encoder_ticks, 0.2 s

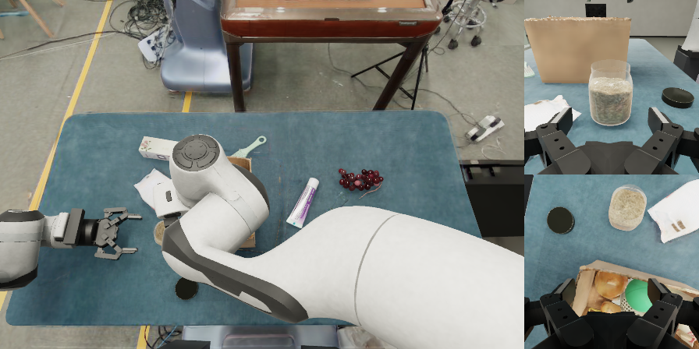R joints -28 20 70 -126 -14 136 -104, 410 130 200, -5 15 -99, 94 33 0, 81. L joints 41 38 1 -121 -50 92 119, 392 345 70, 7 -96 -26, -100 -7 1, 85. Camera 236 -25 889, 40 2 -92, 4 -100 0
1728,2275,2842,610,1883,3597,866,81,2515,2486,2055,675,1481,3089,3397,85

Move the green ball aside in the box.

1739,2314,2806,642,1858,3587,844,81,2515,2486,2055,675,1481,3089,3397,85
